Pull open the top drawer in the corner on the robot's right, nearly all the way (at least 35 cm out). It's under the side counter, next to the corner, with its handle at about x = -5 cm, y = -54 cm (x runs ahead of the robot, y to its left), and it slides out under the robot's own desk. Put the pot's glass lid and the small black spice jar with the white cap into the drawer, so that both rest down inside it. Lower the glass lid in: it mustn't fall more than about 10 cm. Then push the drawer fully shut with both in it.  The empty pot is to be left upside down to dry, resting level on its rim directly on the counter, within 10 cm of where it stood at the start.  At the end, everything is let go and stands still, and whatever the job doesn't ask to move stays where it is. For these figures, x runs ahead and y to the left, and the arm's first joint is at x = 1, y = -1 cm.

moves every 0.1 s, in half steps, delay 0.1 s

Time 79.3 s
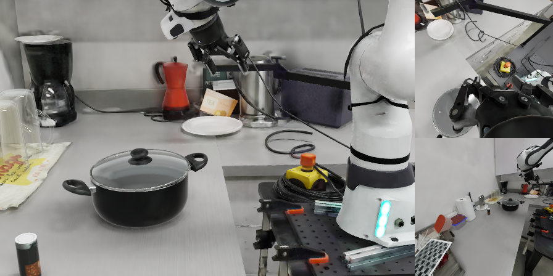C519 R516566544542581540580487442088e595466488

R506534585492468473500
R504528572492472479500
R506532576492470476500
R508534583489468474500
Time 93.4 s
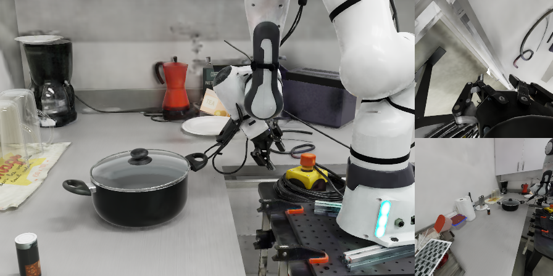C519 R554642598550582526549448570069e547491524

R485476481505556515482e540480507
R485478481509556517493
R487478482511556518500
R485480478512556517500
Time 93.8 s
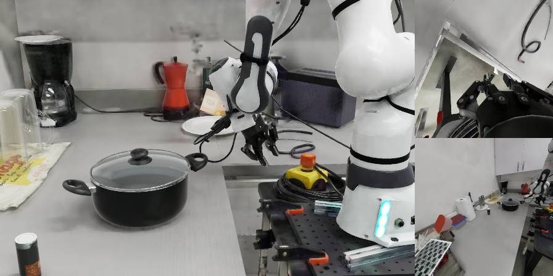C519 R549641597546587517570453554045e550490526

R483484477513556518500
R482486478514556521500
R484488479515556522500
R486490479515556522500
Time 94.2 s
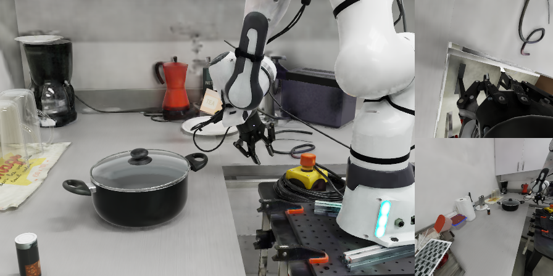C519 R544640596539591514585458531046e551489525

R489492476515556522500
R490494472514556524500
R493494472512556522500
R496494472512556522500
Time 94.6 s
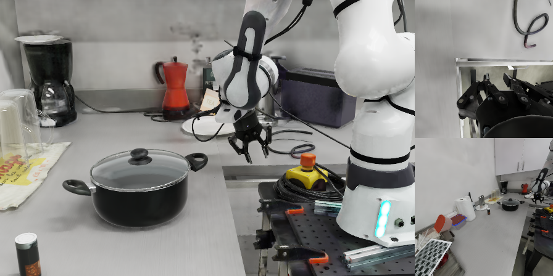C519 R538641597530594514595470502046e552489525

R496496475514556521500
R496498475514556521500
R500500476514556521500
R502502477514556521500
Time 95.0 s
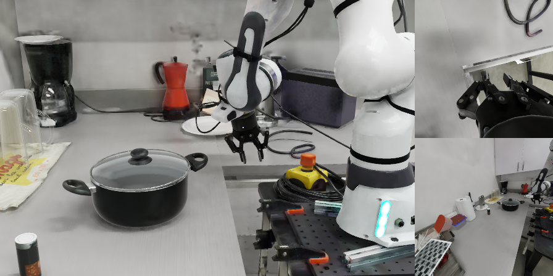C519 R534642597522596516596481480046e552489525

R505504480515556519500
R504508481513556518500
R504514481513556518500
R504520484513556518500
